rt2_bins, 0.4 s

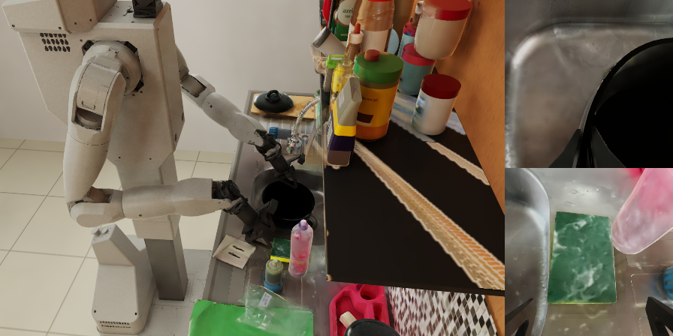R 459 -247 70, 69 -20 -70, -12 -98 16, 89. L 547 82 -1, 58 -26 -77, -17 -97 19, 8. Base. Head 0 52. Camera 459 -1148 1144, -5 76 -65, 100 6 0

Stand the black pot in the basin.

0 128 127 128 127 128 128 2 132 125 116 122 124 129 255 128 128 128 128 128
